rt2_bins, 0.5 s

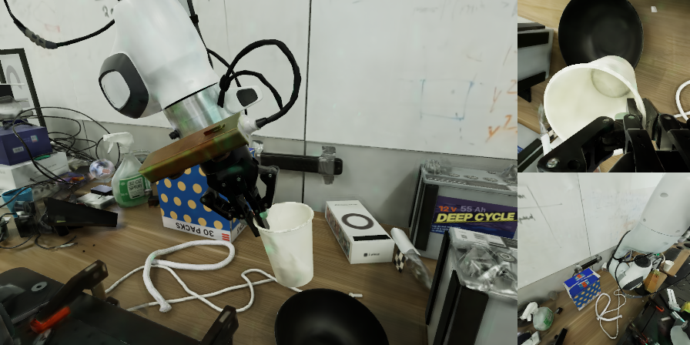R 341 -81 219, 12 -38 -92, -21 89 -40, 7. Camera -5 -249 451, 84 41 -35, 43 -90 -2

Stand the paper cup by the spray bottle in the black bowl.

0 125 106 126 128 128 93 234
